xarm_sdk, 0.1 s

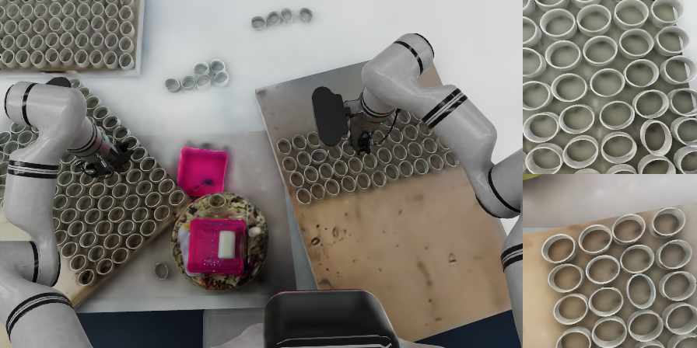R 405 -134 90, 0 0 -100, 100 9 0, 0. L 369 334 92, 1 0 -100, 53 -85 0, 0. Camera 125 62 973, 24 -1 -97, -4 -100 0
right.set_servo_cartesian([405.1, -134.4, 90.1, -179.9, 0.1, 94.9])
right.set_gripper_position(0)
left.set_servo_cartesian([368.6, 333.6, 91.9, 179.7, -0.2, 31.8])
left.set_gripper_position(0)

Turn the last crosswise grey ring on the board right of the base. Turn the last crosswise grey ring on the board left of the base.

right.set_servo_cartesian([401.0, -114.0, 91.2, -179.9, 0.2, 106.1])
left.set_servo_cartesian([379.9, 328.1, 91.9, 179.8, -0.1, 42.6])
